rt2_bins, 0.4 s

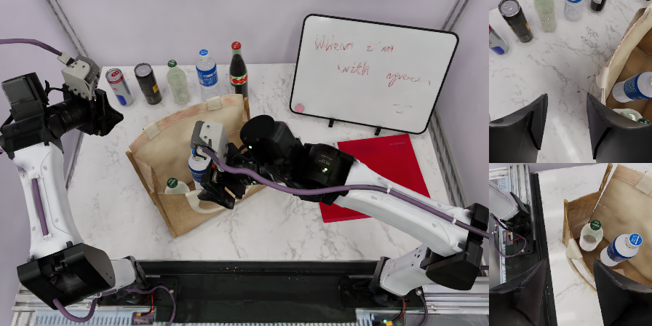R 150 101 338, 14 90 -42, 99 -16 -1, 52. L 341 336 314, 77 -41 -48, -45 -89 3, 44. Camera -157 -1 970, 48 4 -87, 1 -100 -4

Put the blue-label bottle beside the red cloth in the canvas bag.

0 128 128 128 128 128 128 98 128 128 128 128 127 128 122
